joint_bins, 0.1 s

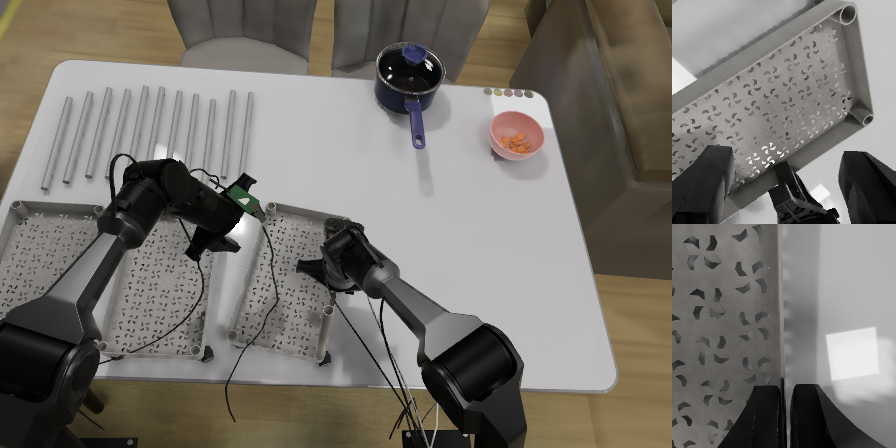R joints 35 115 -85 -7 54 52, 341 -57 58, 11 -2 -99, -14 -99 0, 2. L joints -15 108 -90 -23 65 -62, 382 115 178, 19 -41 -89, 75 -53 40, 50. Camera -3 -2 919, 48 -4 -88, 5 -100 8

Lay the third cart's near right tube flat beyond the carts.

128 128 128 128 128 128 0 126 122 134 121 129 120 140
